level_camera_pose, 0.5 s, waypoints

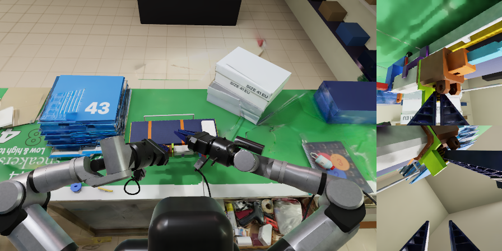R -10 696 476, -82 27 50, -56 -53 -63, 26. L -55 756 437, 42 74 53, -77 -2 63, 7. Camera 922, 3 81 59, 100 -4 0
R497674369418527550444447437026 L486689359542574553423498563007

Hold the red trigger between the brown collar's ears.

R497674369418527550444447436026 L486689359542574553423498563022
